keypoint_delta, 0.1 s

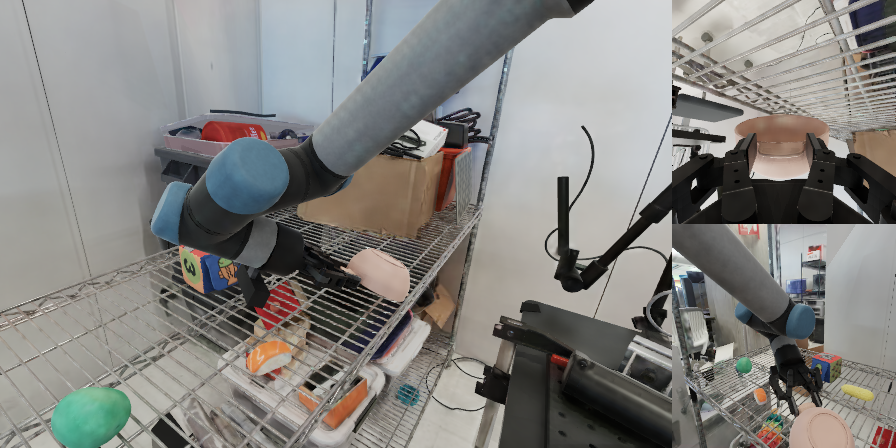R 26 289 511, 79 49 37, -43 0 90, 44. Camera 358, 2 36 93, 100 -4 0

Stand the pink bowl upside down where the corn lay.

R492513496482501536515501466
